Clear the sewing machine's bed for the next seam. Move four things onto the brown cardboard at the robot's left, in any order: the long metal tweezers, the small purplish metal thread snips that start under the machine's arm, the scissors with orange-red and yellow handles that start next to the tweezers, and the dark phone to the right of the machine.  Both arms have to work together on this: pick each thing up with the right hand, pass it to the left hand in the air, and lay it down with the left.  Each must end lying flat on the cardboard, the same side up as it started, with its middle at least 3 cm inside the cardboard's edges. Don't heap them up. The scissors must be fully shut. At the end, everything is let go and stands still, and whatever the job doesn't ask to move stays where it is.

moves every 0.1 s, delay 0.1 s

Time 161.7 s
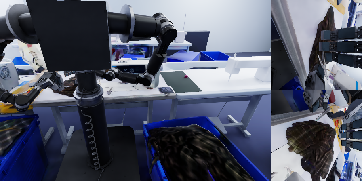C530 R384619506476597498548510413114e520601473 L357632497537590525454494589009e277581429

L351512485491477514500e450449504
L353496485493478515500e455446513
L383485489496484514500e466453518
L428484495499490510500e481471515
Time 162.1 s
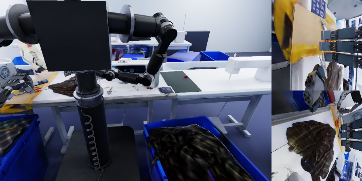C530 R384619506476597498548510413114e520601473 L299634492511597522430491571009e260564431

L473493498499496504500e493489507
L496499500
hold
hold
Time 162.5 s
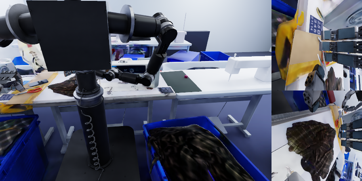C530 R384619506476597498548510413114e520601473 L287631491504597522427488567009e256557434

hold
L485505498500499501500e500500499
L457513496501498503500e499499499
L451513495501497504500e499499499
L474505497500498503500e499499499
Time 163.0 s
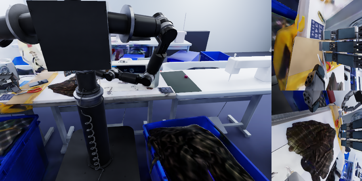C530 R384619506476597498548510413114e520601473 L276634490502597522426486566009e256557434

L495501499
hold
hold
hold
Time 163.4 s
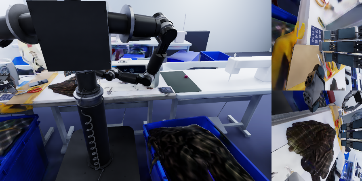C530 R384619506476597498548510413114e520601473 L272635489499597523425485565009e256558433

L500507501e503506495
L500524501e512518484
L500537500e519528478
L500532499e518525482
L500514498e509511492
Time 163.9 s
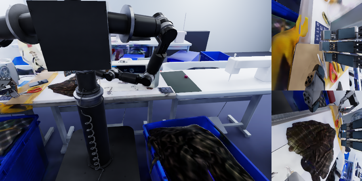C530 R384619506476597498548510413114e520601473 L272645489500597522426485565009e260563428

L500502500
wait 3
L500501500
L500502500
L500503500
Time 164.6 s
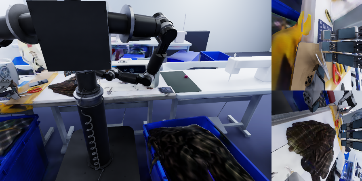C530 R384619506476597498548510413114e520601473 L272647489500597522426485565009e262566426

L500503500
L501503500
L501502500
L500502501
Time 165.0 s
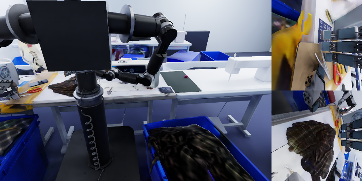C530 R384619506476597498548510413114e520601473 L272648489500597523425485565009e263567426

L500502500
L500502500
L500503500
L500503500
